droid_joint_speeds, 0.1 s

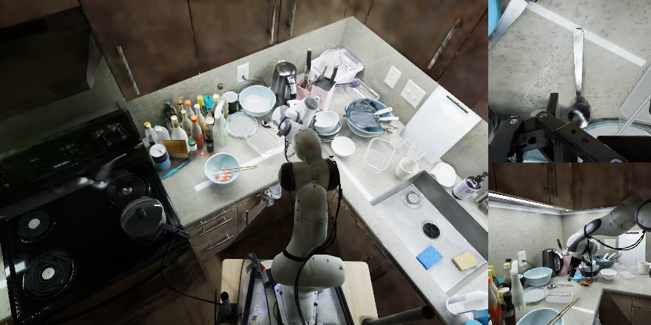R joints -2 52 0 -73 26 139 -75, 820 14 82, 28 26 -92, -82 57 -9, 89. Camera -256 219 1456, 53 0 -85, 1 -100 0

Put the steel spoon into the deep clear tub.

[0.02, -0.02, -0.02, -0.04, 0.00, 0.04, 0.02, 0.00]
